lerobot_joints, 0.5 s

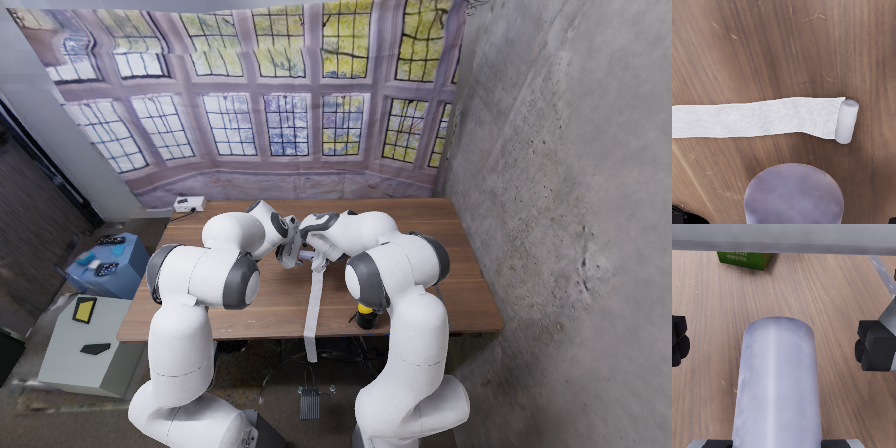R joints 5 23 14 -122 51 150 -61, 562 -21 152, 9 52 -85, 98 -17 0, 31. L joints -22 26 8 -113 -50 129 -13, 568 27 159, -11 -53 -84, 98 -19 -1, 78. Camera -127 -64 1117, 66 -4 -75, -5 -100 1
{"right_j1.pos": 5.2, "right_j2.pos": 23.5, "right_j3.pos": 14.2, "right_j4.pos": -121.7, "right_j5.pos": 50.7, "right_j6.pos": 150.4, "right_j7.pos": -61.0, "right_grip.pos": 40, "left_j1.pos": -22.2, "left_j2.pos": 26.2, "left_j3.pos": 7.9, "left_j4.pos": -112.9, "left_j5.pos": -49.6, "left_j6.pos": 128.9, "left_j7.pos": -13.4, "left_grip.pos": 100}

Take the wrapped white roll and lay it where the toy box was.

{"right_j1.pos": 5.3, "right_j2.pos": 23.5, "right_j3.pos": 14.2, "right_j4.pos": -121.7, "right_j5.pos": 50.7, "right_j6.pos": 150.4, "right_j7.pos": -61.0, "right_grip.pos": 35, "left_j1.pos": -22.8, "left_j2.pos": 26.7, "left_j3.pos": 7.9, "left_j4.pos": -113.2, "left_j5.pos": -49.9, "left_j6.pos": 130.9, "left_j7.pos": -14.1, "left_grip.pos": 88}
